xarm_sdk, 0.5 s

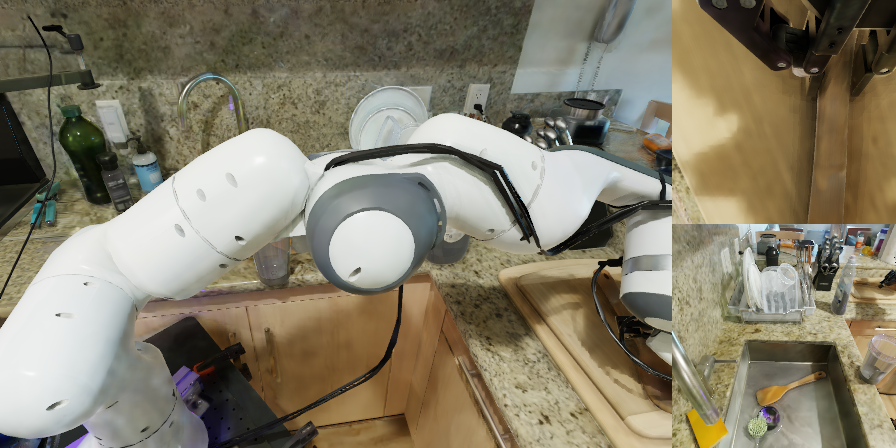R 694 -467 210, 51 22 -83, -57 81 -14, 27. Camera 9 -397 739, 57 59 -57, 72 -70 0
arm.set_servo_cartesian([693.7, -467.1, 209.6, -170.7, 32.8, -139.8])
arm.set_gripper_position(261)

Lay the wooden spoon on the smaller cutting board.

arm.set_servo_cartesian([695.1, -467.2, 208.8, -170.6, 32.8, -139.8])
arm.set_gripper_position(65)
